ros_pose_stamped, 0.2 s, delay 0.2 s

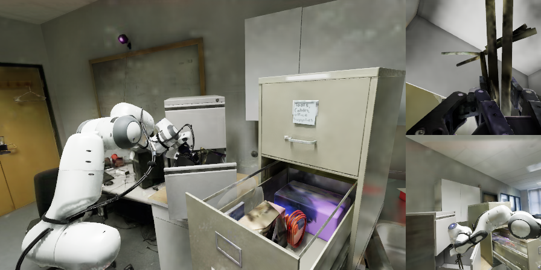R 748 112 298, 45 -37 -81, 41 89 -18, 31. Camera -172 -552 744, 81 54 -23, 54 -84 -6
pose: {position: {x: 0.7482, y: 0.1124, z: 0.2977}, orientation: {x: 0.177, y: 0.935, z: -0.147, w: 0.269}}
gripper: {position: 0.0312}

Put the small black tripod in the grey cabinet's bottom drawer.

pose: {position: {x: 0.7499, y: 0.1438, z: 0.2515}, orientation: {x: 0.040, y: 0.957, z: -0.143, w: 0.249}}
gripper: {position: 0.0000}
